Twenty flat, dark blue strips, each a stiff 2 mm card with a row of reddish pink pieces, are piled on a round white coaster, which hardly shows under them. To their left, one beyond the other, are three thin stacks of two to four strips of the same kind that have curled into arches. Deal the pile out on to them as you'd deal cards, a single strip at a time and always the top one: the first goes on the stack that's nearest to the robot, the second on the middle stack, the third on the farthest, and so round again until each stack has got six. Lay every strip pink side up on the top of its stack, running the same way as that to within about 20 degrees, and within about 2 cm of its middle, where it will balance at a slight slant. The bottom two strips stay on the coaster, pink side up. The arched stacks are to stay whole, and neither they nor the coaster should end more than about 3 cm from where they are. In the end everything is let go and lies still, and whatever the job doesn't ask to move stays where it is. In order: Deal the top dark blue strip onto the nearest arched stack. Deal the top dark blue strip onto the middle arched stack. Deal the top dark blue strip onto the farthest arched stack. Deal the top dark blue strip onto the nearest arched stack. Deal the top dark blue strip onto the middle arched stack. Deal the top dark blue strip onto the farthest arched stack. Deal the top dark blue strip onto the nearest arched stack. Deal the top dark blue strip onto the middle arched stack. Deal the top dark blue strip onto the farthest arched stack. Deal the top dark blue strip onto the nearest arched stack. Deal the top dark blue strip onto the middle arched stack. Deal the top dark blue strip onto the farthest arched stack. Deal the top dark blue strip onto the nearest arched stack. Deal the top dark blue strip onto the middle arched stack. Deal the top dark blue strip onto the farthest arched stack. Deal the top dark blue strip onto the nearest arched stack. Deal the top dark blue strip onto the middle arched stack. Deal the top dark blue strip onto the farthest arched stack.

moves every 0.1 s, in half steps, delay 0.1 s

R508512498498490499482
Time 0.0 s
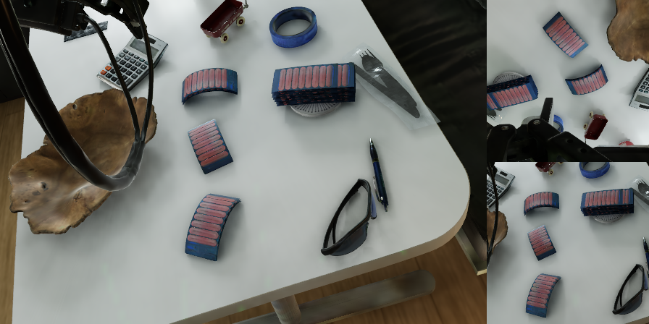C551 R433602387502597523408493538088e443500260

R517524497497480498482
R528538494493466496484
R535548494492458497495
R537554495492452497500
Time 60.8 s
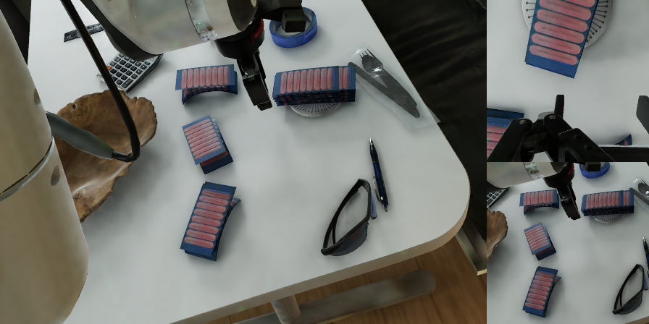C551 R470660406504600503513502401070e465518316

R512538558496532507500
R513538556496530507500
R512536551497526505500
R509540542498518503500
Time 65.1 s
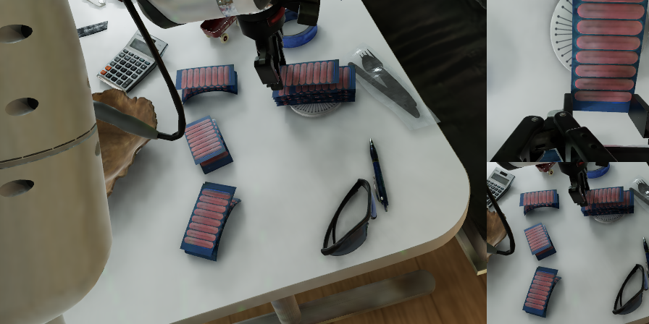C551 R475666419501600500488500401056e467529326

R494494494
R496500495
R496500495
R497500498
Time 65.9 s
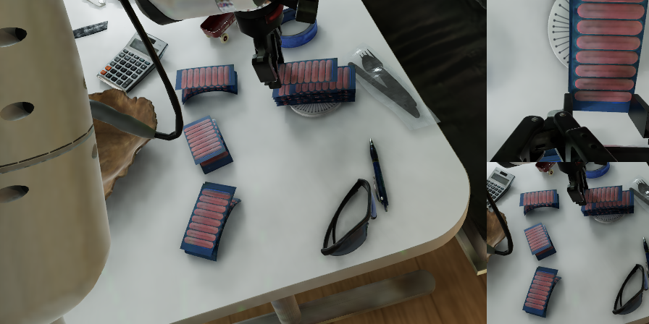C551 R475665418500600500488500401056e467527325

hold
R485500497500510500490
R470500495498522499490
R452500490498536496490
R437500487496546492490
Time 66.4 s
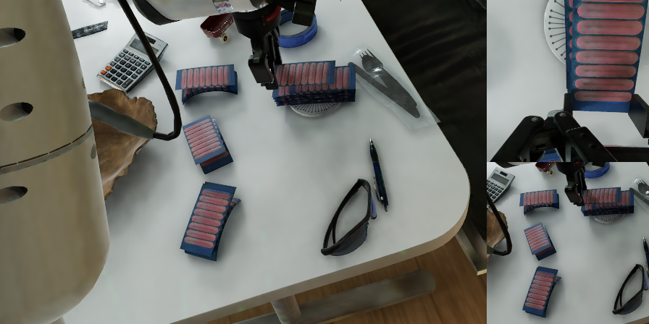C551 R473665418499600499483499401056e466527325

R431498486497552491490
R432498484495554489490
R436498484495556489490
R441496485495556489490
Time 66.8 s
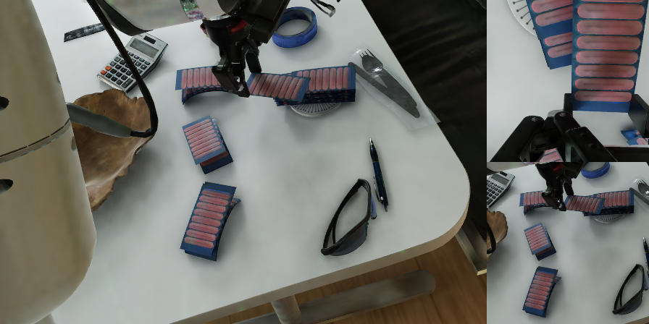C551 R461665416501600497460497408056e460526325

R443498484495556489490
R443498484495556489490
R443498484495556489490
R442500486496556488490
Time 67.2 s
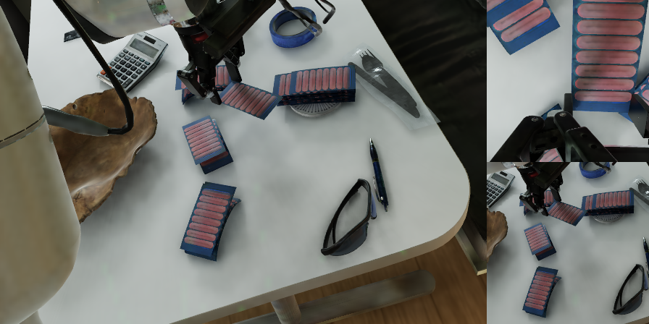C551 R450665413502600493437496422056e454525325

R442504486494556487490
R444508487494558487490
R450518489495554489490
R460524495497550491490
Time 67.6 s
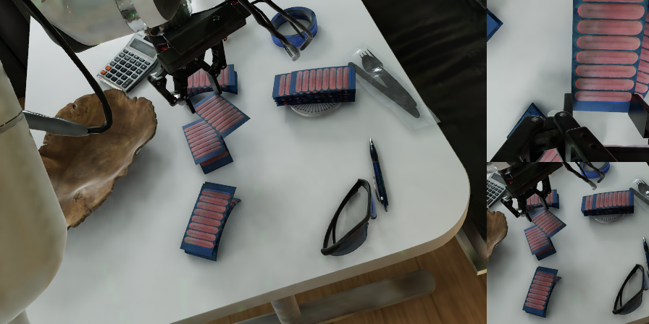C551 R440665410504599489419496442056e448525325

R472528499497542491490
R486536503497530491490
R496540507498522492490
R501540510500516493490
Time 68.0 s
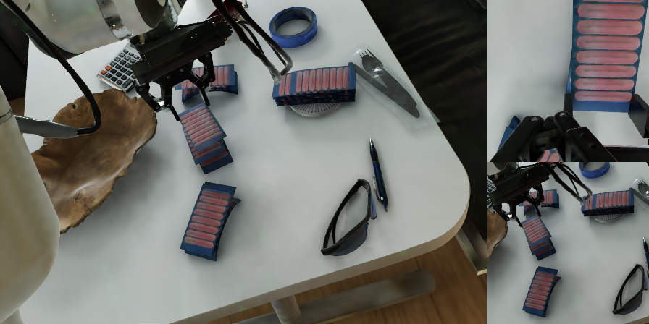C551 R435667407503599486410497457056e445526325

R503538514500512493490
R502536518502510494490
R500534522503510495490
R499532523503508495490
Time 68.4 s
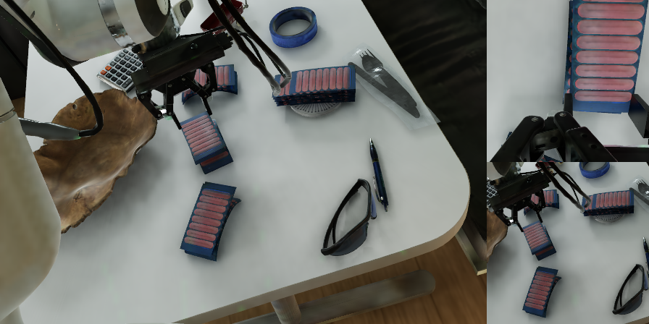C551 R435671405503599484408497462056e444527326

R500528526504506493490
R500524526504506493490
R501520527504506493490
R501518527504504493490
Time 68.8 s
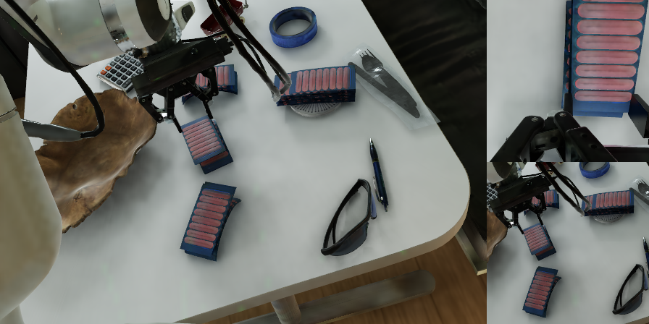C551 R435672405503599484407497463056e444528327

R503518528503504495490
R503518528503504495490
R502518523503502495514
R501514517502502497512
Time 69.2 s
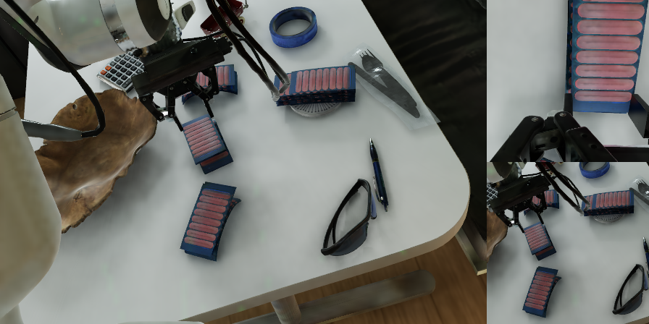C551 R435673407504599485407498464056e443529328

R499508509501500498512
hold
R503496499
R504494498
